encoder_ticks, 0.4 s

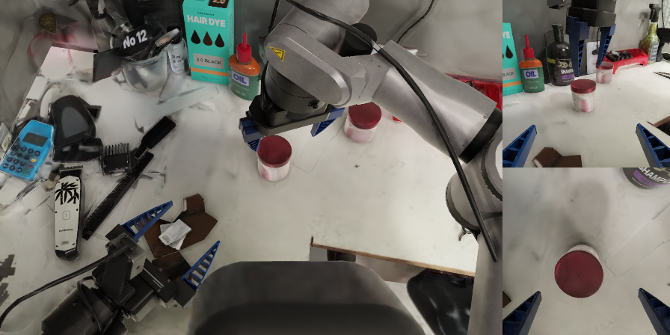R joints -105 -41 72 -67 84 -89 124, 477 -63 102, 12 6 -99, 31 -95 -2, 92. L joints 24 23 -3 -144 -98 -33 -34, 331 82 95, 74 -67 0, -67 -74 1, 90. Camera -1 10 857, 49 -2 -87, -2 -100 1
851,1582,2871,1289,3006,1031,3463,92,2321,2307,2010,414,928,1668,1659,90

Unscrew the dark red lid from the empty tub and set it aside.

792,1651,2961,1418,2929,1030,3422,91,2321,2307,2010,414,928,1669,1658,89
